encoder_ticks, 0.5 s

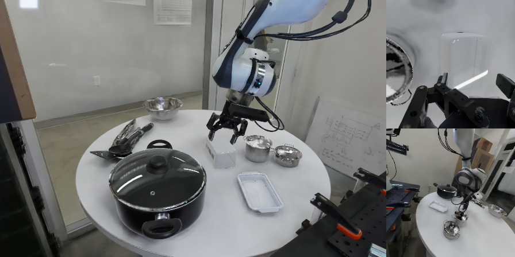R joints -6 44 6 -113 33 160 -12, 611 17 67, 11 27 -96, 33 90 29, 81. Camera 33 541 504, 74 -51 -44, -56 -83 2
1982,2544,2113,763,2428,3864,1911,81

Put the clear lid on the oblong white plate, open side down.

2189,2603,1932,837,2298,3805,2132,82
